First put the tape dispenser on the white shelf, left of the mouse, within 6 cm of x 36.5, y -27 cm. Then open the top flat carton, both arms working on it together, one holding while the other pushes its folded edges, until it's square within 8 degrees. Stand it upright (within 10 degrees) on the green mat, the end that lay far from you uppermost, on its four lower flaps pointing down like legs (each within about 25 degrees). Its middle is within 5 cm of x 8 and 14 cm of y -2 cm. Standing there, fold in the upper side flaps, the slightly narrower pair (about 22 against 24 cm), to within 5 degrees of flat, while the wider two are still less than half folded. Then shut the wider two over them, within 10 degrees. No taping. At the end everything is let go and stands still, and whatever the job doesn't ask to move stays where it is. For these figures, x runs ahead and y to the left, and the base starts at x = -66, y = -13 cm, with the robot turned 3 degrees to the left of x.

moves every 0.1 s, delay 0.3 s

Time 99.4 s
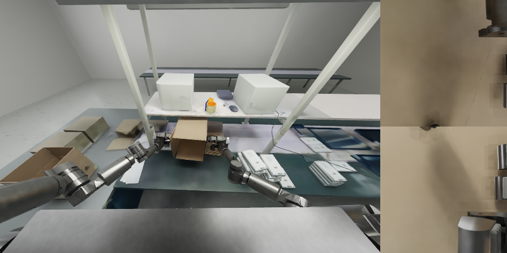C541 R532657390405482526501417445058e596627275 L464656395598480506513577562062e394612288 E500541

L502499499
L502499500
L502498500
R498500494 L501499493
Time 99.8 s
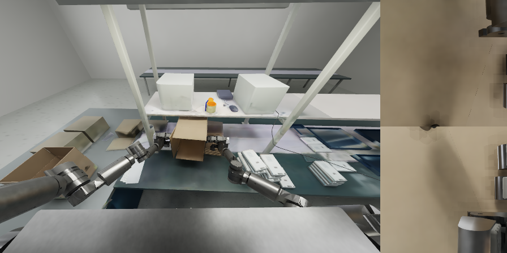C541 R532657390405482526501417445058e596627275 L465656395598480506513577562062e393612288 E500541

R498501489 L501501487499500499500
R498501491 L501502490
R498502491499498500500 L502501490
R498501489 L502501487
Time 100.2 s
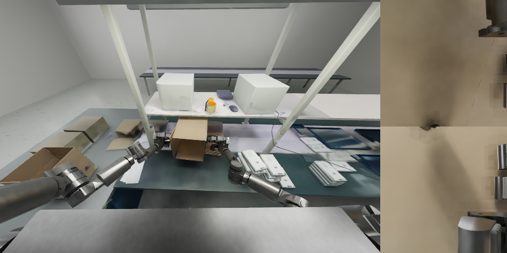C541 R532656389405482526501417445058e596628275 L464656394598480506513577562062e392613287 E500541

R498501492 L501501489
R498501491 L502501489499500500500
R498501488 L502501487
R498501491499499501500 L501501490
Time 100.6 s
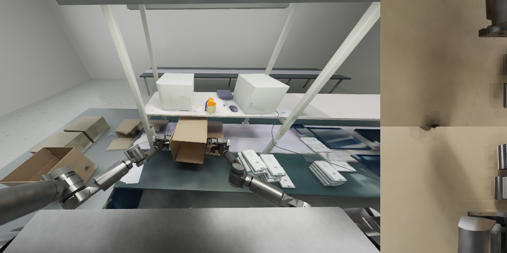C541 R531658384405482525501416446058e598630271 L464657389598479506513578562062e390615284 E500541

R497501491 L501501489500499499500
R498501489 L502500486
R498501491500499500500 L502501489
R497501491 L501501490499500500500
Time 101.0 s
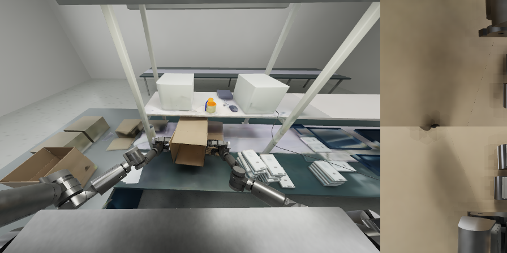C541 R531658381405482524502416446058e599631268 L464657385598479507512578561062e387617282 E500541

R498501488500498500500 L502501487
R498501491 L502501489
R498501491 L502501489
R497502488499499500500 L502501487499500499500
